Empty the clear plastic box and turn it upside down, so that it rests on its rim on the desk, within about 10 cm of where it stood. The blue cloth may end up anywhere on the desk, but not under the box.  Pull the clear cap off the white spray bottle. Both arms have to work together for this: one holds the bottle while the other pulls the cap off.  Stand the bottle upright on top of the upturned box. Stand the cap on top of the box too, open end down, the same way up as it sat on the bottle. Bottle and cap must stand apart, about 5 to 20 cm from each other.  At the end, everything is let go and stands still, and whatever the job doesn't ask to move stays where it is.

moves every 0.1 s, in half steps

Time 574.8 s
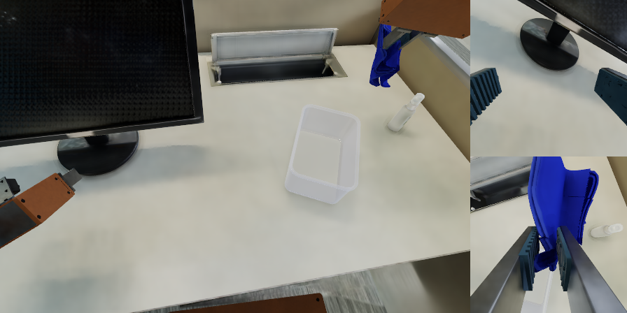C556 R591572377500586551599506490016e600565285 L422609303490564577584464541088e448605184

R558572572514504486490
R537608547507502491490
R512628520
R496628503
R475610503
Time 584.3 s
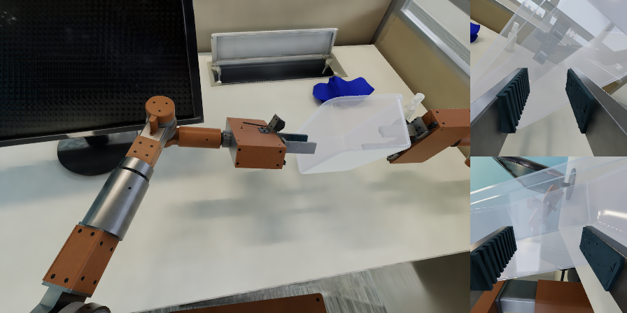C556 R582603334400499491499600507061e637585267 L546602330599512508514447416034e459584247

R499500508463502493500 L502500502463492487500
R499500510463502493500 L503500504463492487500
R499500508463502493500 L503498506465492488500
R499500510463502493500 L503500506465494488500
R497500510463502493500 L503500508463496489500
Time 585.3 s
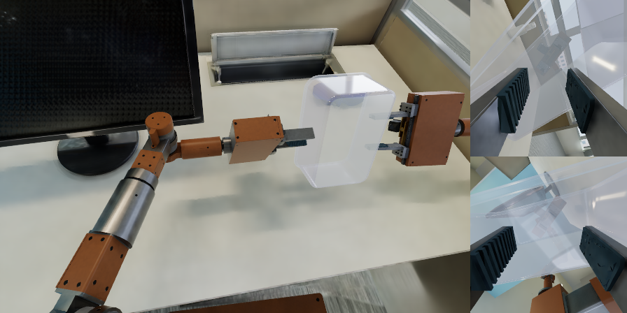C556 R582602339400509496509579440061e636585267 L546602335598501518506404472034e464584246

R497504508465506492500 L501502508463494491500
R497508506463508491500 L501506508465492492500
R500510504463508491500 L501510508465492494500
R500514502465508490500 L501514508462492495500
R498516502465510490500 L499514508462490495500
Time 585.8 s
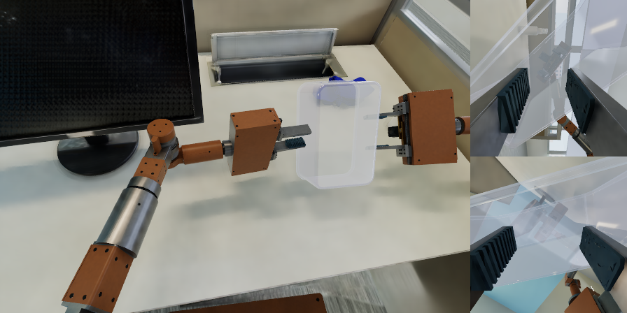C556 R582605341402517500510553416061e635586266 L546605338597503526501400507034e466585243

R498520502463510489500 L499518506462490497500e499516478
R500522500463508489500 L500520504464490500500e498516480
R500524500467508490500 L500524502468490502500
R498528500471508490500 L502526504469490502500
R496522500479506493500 L504522502476494501500
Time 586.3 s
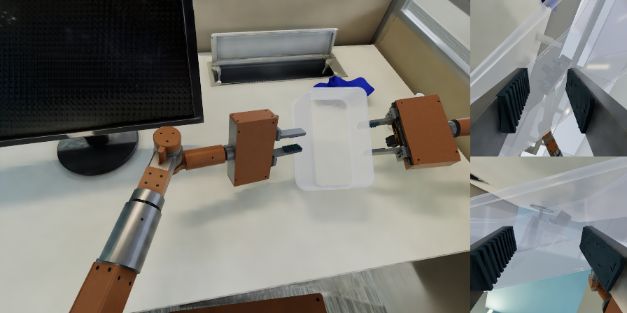C556 R582611341404527501506525403061e635587265 L545611339593513533499407537034e467588238

R498522500479504493500 L504520502478494501500
R498526498475504493500 L502524504475494503500
R500526498477504493500 L502522502477494503500e494502499
R500524498483504494500 L502520500481496504500e490504499
R498522500484504496500 L500520500483498504500
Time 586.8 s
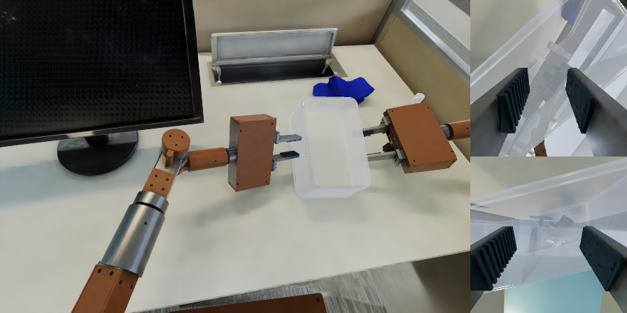C556 R582618340405532499503505400061e635586265 L545618340591523535500417555034e467589237

R498520498486502496500 L500516502485496504500
R500516498488502497500 L502514500490498503500
R500514500488502497500 L504512500490498503500
R498514500488502499500 L502512502490498503500
R498508500494500499500 L502508500494500501500
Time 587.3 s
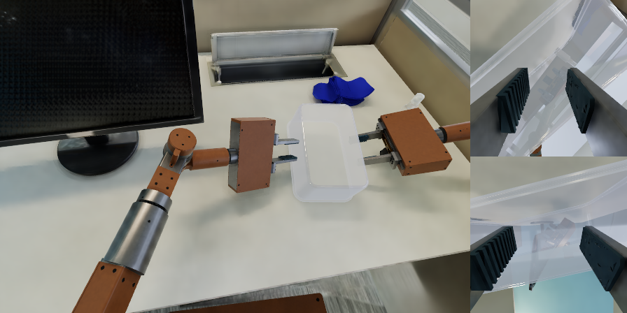C556 R582622340406535498501495400061e636585267 L544622340589529534501423563034e467588238

R498508498494500497500 L502506500494498501500
R498510500494502497500 L502508500494498501500
R498510500494502499500 L504508498494500501500e487500505
R498510498494500499500 L504506498494500501500e485500506
R500508498494500499500 L502508498494500501500
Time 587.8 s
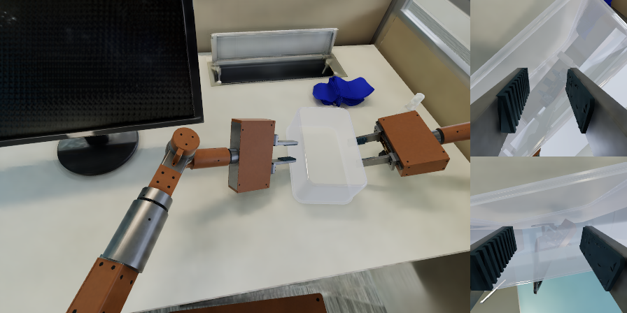C556 R582624340407536497499489401061e636585267 L544624341588532534501425567034e465588239

R498508500 L502506500494500501500
R498508500496500498500 L502504500
R500506498 L502504500496498502500
R500506498496500500500 L502504498
R498506500 L502504498496500502500
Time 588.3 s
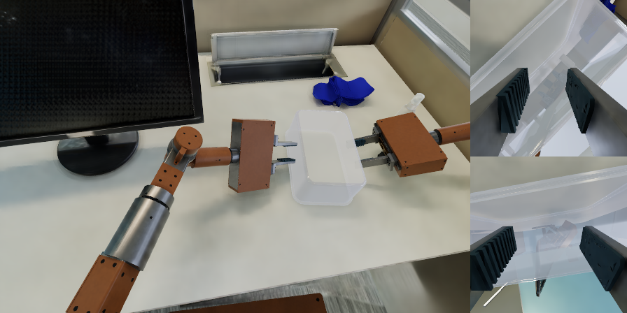C556 R582626340407537496499486401061e636584268 L544626341588535534502428569034e465588240

R498506500496500500500 L502504500494500501500
R498506500494500499500 L502504500
R498506500 L502504500496498500500
R500508498496502498500 L502506500494498501500
R498508498494502497500 L502506500e489500507
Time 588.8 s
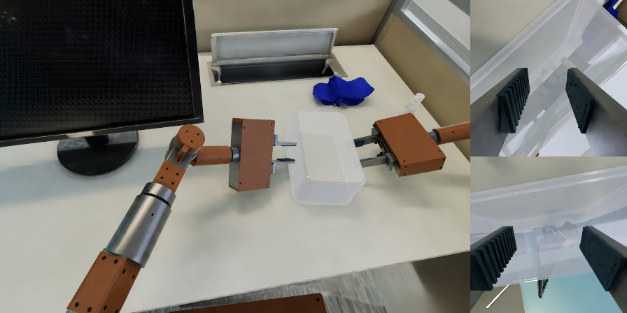C556 R582627341407537496498483401061e636583269 L544627342587537533502431572034e465587241

R498506498 L502504498e487500506
hold
hold
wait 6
R518498498 L488500499
R536494498 L476500499
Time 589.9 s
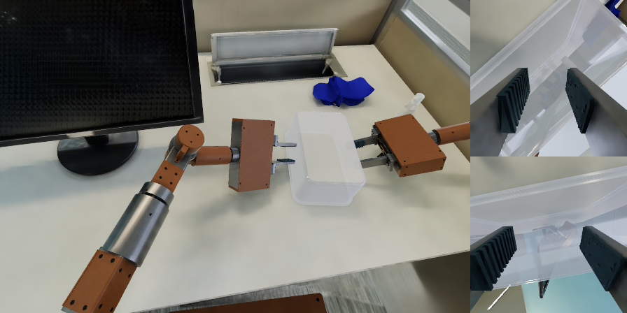C556 R584627340407537495498481402061e637584269 L544627341587537532502431573034e463588241

R538478503515496490500 L466478502502502502500
R536466504533492480500 L458456501503502504500
R530482506552486470500 L444480497527512513507
R528504505563482461500 L432510492546522520507
R526514505568482458500 L456504483553524525506
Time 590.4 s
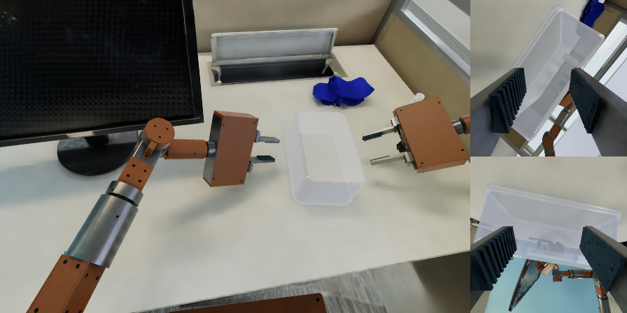C556 R592623342417556503507517402061e640587263 L532623340587539531515420558040e454590240

R526516505570482458500 L489480476555526527500
R526518503570482458505 L520462466555528525500
R528520505570482456505 L533450464557526525500
R528520505570480456500 L543442459557526525500e507514477
R526518503570478456500 L549436460557526525500
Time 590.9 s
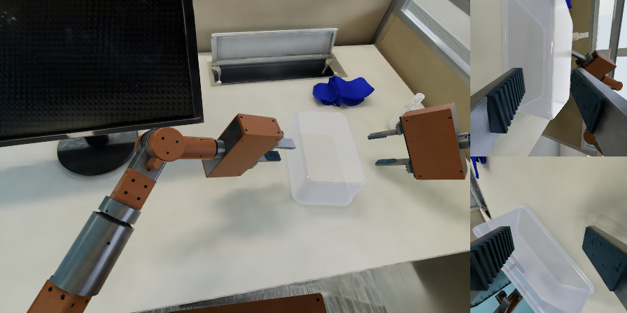C556 R600627346443571541544568441065e644597241 L537611331584543533547412497043e451594235

R528516505570478456500 L548432468555526525500
R529514508568478456500 L548432472555526525500
R533510510566474454505 L542434485557526525500
R537506513564472453505 L539434493557528527500
R547494524555466448500 L531432510557528527500
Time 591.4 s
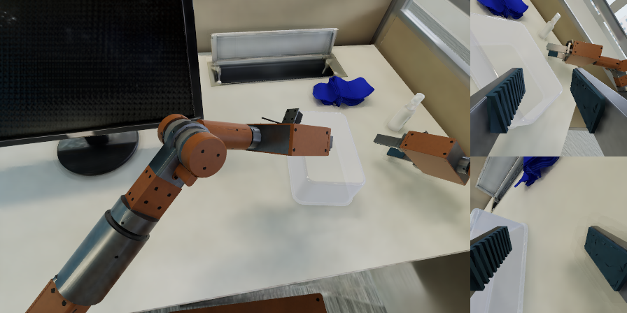C556 R608628350457556570581559502070e652600222 L549593326582546535557441443043e450591240

R554486533547462443500 L527432523555528527500
R579466546547470441500 L517436538553526527500
R599458548547478441500 L512438548553524527500
R600470536547498457500e555478476 L507450545543520523500e493452558
R600488524550514474500e536488456 L506456537536516518500
